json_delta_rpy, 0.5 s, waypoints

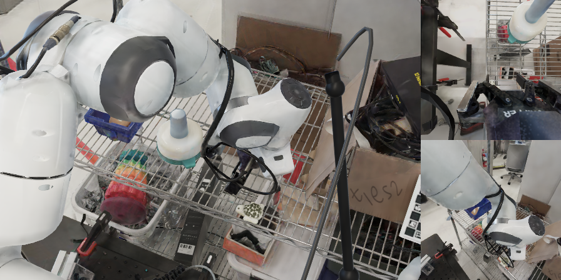R 572 -74 85, 3 35 -94, 100 6 6, 77. Camera -176 -396 1079, 61 32 -73, 45 -89 -1

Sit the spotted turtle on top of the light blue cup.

{"arm": {"position": {"x": -27.3, "y": -64.2, "z": -26.2}, "rotation": {"roll": -20.4, "pitch": 2.1, "yaw": 7.7}, "grip": 0.86}}
